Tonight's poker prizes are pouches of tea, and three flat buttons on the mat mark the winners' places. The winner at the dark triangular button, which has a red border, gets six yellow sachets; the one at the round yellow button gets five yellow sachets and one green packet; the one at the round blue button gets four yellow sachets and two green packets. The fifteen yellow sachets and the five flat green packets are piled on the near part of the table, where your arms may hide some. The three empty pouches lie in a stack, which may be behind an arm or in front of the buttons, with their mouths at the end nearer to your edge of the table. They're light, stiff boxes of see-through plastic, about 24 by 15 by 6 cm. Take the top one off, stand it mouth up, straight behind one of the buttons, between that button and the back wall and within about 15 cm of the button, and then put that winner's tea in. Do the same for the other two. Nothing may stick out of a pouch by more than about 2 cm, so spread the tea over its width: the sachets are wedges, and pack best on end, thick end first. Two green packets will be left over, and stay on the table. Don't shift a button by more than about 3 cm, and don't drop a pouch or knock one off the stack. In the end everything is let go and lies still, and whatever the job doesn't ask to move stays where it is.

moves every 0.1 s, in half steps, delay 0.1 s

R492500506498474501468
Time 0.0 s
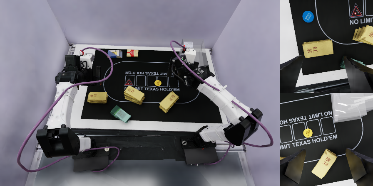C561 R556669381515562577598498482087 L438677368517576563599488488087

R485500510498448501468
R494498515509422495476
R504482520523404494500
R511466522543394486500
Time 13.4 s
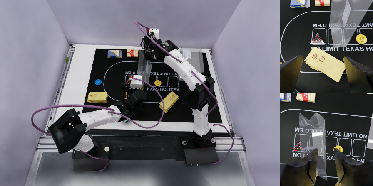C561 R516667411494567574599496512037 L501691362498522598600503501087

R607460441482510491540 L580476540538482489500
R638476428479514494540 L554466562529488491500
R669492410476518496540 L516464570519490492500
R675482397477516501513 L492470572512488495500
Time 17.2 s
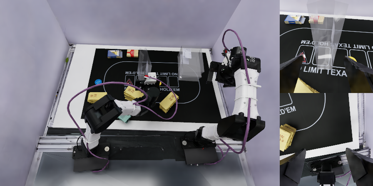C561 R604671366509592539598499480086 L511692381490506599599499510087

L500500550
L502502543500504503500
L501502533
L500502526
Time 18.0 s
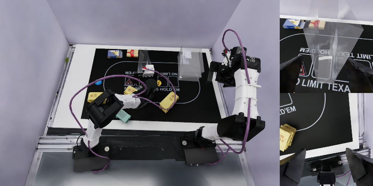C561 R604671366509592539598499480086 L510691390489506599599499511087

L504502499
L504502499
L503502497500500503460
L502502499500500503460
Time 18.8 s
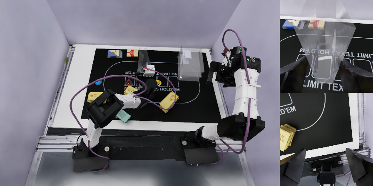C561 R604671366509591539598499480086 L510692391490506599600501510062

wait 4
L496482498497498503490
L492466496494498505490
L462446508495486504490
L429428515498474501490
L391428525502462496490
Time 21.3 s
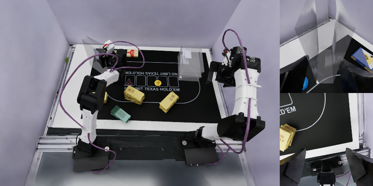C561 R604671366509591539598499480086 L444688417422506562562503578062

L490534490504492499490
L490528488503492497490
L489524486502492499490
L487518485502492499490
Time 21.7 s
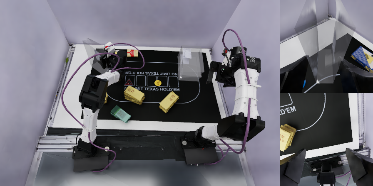C561 R604671366509591539598499480086 L444691417422506562562502578062

L487514485502492499490
L487514485502492499490
L487514485502494499490
L489512486
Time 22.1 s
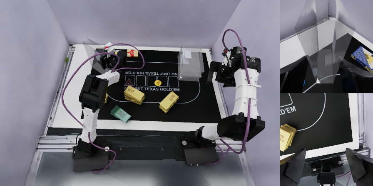C561 R604671366509591539598499480086 L444692417421506561561501579062

L491506489
L494508492
L496508495
L497508497494502502490
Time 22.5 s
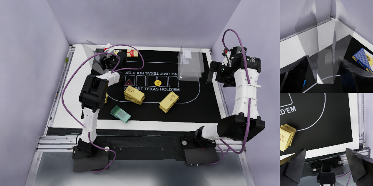C561 R604671366509591539598499480086 L443692416419505559559498581062

L497508497494502502490
L499508498494502502490
L499508498493502501490
L499508498491502502490
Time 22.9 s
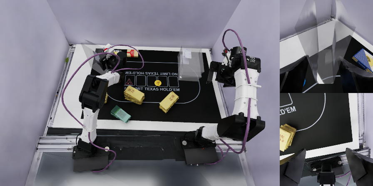C561 R604671366509591539598499480086 L443692415419504559559498581062

L499508498491502502490
L500508500491504502526
L500508500491502502526
L500508500493502501523
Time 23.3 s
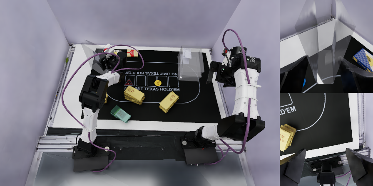C561 R604671366509591539598499480086 L443693415419506559559501581085

L502494506
L504488507
L504484507507502499500
L504484507507502499500
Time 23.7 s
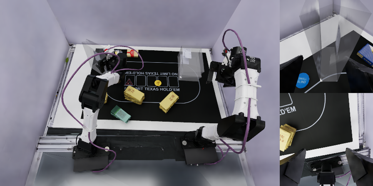C561 R604671366509591539598499480086 L442695414420507559559504580086

L520486486506498501500
L538492464503494500500
L568492447498500504500
L591490435495504504500
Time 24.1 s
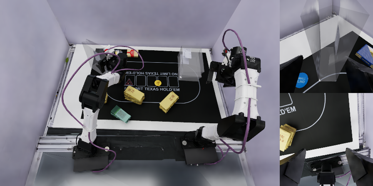C561 R604671366509591539598499480086 L445695413419507559559503581086

L606482428474532519500
L607472425455554530500
L583476421436568542500
L575476433429578546500
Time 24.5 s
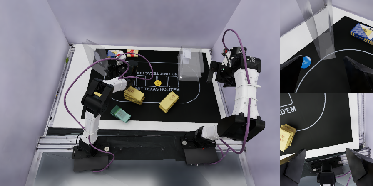C561 R604671366509591539598499480086 L462696402433512573574523564086

L563486435424580550500
L558500432420582553500
L557510427415584554500
L560514422414586556500
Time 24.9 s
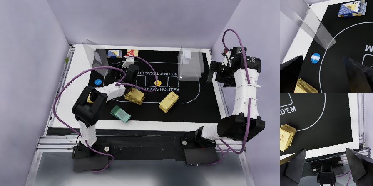C561 R604671366509591540598499480086 L469692395458528586582553522086

L556514417415586554500
L551514414415586554500
L551506417416586552500
L552494418419586549500
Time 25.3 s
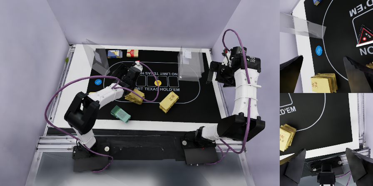C561 R604671366509591540598499480086 L476694386482556581565569468086

L552484418420586548500
L547484412420586548500
L543486408420586548500
L540496407417586550500
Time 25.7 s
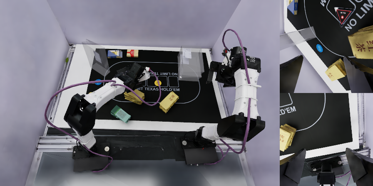C561 R604671366509591540598499480086 L485687378497578563533560427086

L536512405412586554500
L532520404409586557500
L534518410414584553500
L538512417420584548500
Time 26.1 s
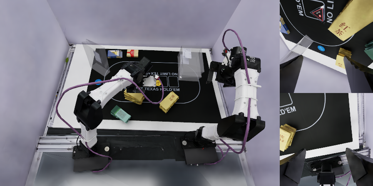C561 R604671366509591540598499480086 L494687372497594534491533406086

L542530437438572538500
L541550453452560529500
L519568461465540524500
L506570472476524518500
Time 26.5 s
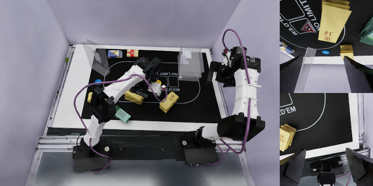C561 R604671366509591540598499480086 L503692367491599514461509408086

L498550478485514510500
L497534484489510506500
L504520489493508504500
L505510491494508502500
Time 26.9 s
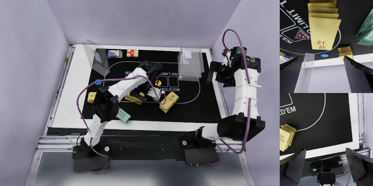C561 R604671366509591540598499480086 L502697366487599510458504409086

L503510487494508502500
L503510487494508502500
L501510489495506504500
L501506492495504504500
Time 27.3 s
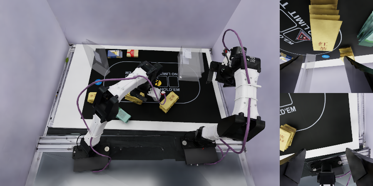C561 R604671366509591540598499480086 L502698366488599509457503410086

L502504493
L499504496
L497502497
L496502498
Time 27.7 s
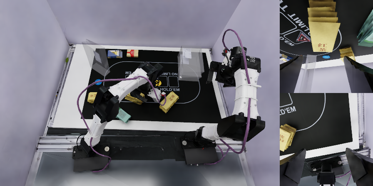C561 R604671366509591540598499480086 L503698365488599509455503411086

L497502497
hold
hold
L500496500
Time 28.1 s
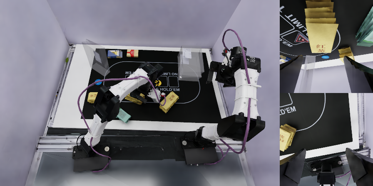C561 R604671366509591540598499480086 L502699364486599507455500410086

L501496502
L501496502
L501496502
L501496502
L501496502
L501496502
L501496502
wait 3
L508512509505504496500
L515528519511506494500
L515550519512508495500
L513566515510512497500
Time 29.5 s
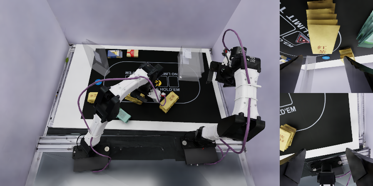C561 R604671366509591540598499480086 L503703365487599508455502411086

L509558511509512498500
L507544512509512498500
L503530510507510499500
L497524505506508501500
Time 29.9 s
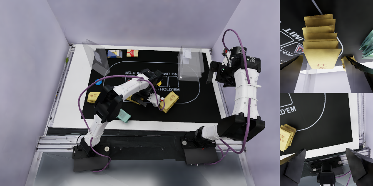C561 R604671366509591540598499480086 L504712365487599509452502412086

L495516504504508502500
L495508504504506502500
L497498505506506501500
L497498505506504501500
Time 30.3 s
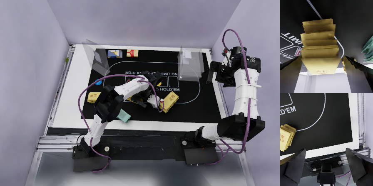C561 R604671366509591540598499480086 L504714365487599509451502413086

L495498504504504502500
L495496504504504502500
L494496502
L497494503
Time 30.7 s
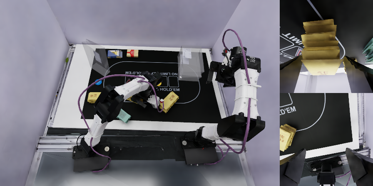C561 R604671366509591540598499480086 L504715365486599510450502414086

L498492501
L503490503
L501490502
L500496500
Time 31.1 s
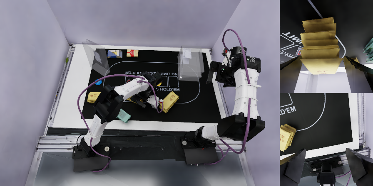C561 R604671366509591540598499480086 L504714365487598511449503414086

hold
hold
hold
L500502500500500500460
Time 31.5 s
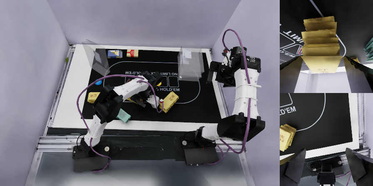C561 R604671366509591540598499480086 L504713365487598512449503414086

L500502500500500500460
L500502500500500500460
L500502500500500500482
L499502498498500501482
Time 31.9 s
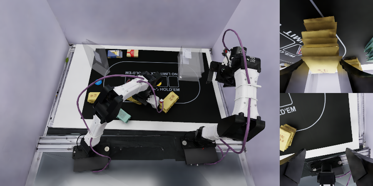C561 R604671366509591540598499480086 L504713365487598512449503414054

L500502500500500500483
L488476489494500505490
L478448477489500512490
L481402480490494503490
L491360489492488494490
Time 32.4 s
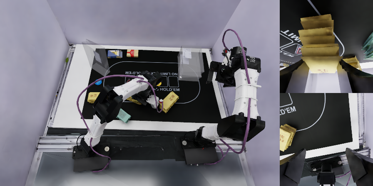C561 R604671366509591540598499480086 L503709364485598509449500414053

L483350514502464465490
L467354532506442441490
L433378545504422427490
L423386558505414418490
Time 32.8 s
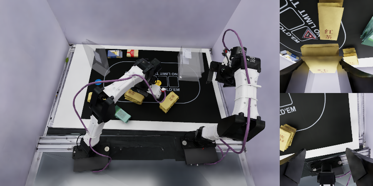C561 R604671366509591540598499480086 L498687370503599514467514407053

L432390562509416410490
L446394563512420405490
L448394569514426400490
L445392574516430396490
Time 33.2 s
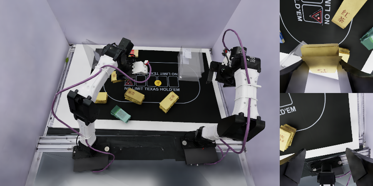C561 R604671366509591540598499480086 L479670379531591529516524404053

L438382585520436393490
L433372589525442392490
L426356595533452392490
L418344596539458393490
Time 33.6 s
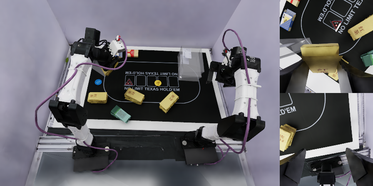C561 R604671366509591540598499480086 L460656390551567553559517421053

L410342595545470401490
L403342593547476409490
L406366603544486425490
L410392614539490437490
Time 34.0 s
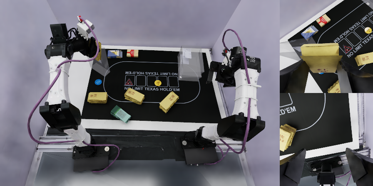C561 R604671366509591540598499480086 L439638401556532576580502440053

L441456624522498458490
L465512627510502474490
L491530606503506485490
L503526583504508492490
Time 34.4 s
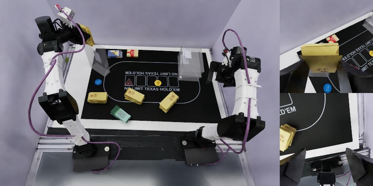C561 R604671366509591540598499480086 L429639418556519581583492445053

L509502552506508495490
L510484531510506497490
L507482518510506497490
L504484515507504496490
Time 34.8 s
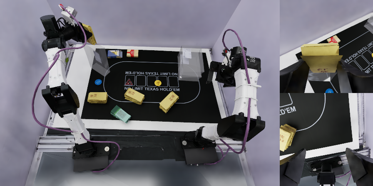C561 R604671366509591540598499480086 L430641423557519580582491444053

L503486513507504496490
L503486513507504496490
L503490513507504496490
L503498510503504497490
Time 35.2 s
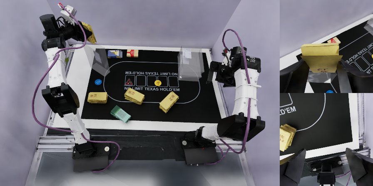C561 R604671366509591540598499480086 L430639423558516580582492443053

L501504507
L501506504
hold
hold
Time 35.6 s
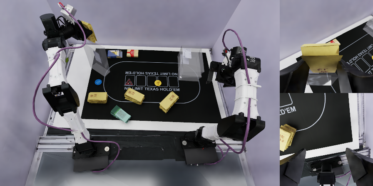C561 R604671366509591540598499480086 L430639425559515580581492442053

hold
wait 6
L498508501504500502490
L498516504511500504490
L498540504511500504490
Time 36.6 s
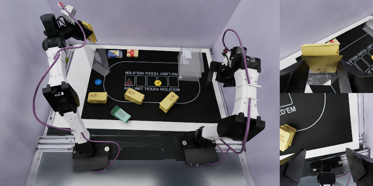C561 R604671366509591540598499480086 L430641425559515579581492442053

L498558501510500502490
L506544495513498503490
L511520491517498504490
L520502489519498505490
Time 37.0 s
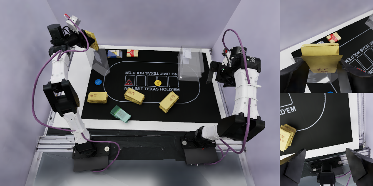C561 R604671366509591540598499480086 L430658426559519578580487442053

L524494488519498505490
L523496487514498504490
L518502488510496502490
L508492491508496504522
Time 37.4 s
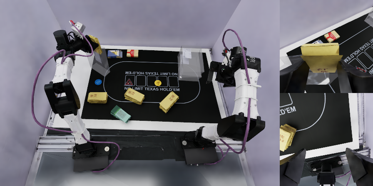C561 R604671366509591540598499480086 L435663425561517577579489440053

L501482492510494502522
L496472495510494502520
L495470494510494502500
L495472494507494502500
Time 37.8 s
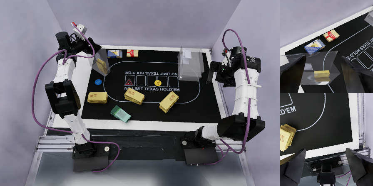C561 R604671366509591540598499480086 L435664425561517578579489440074

L496474493507494502500
L498474494507496502500
L498468476498496501500
L497466459487496500500
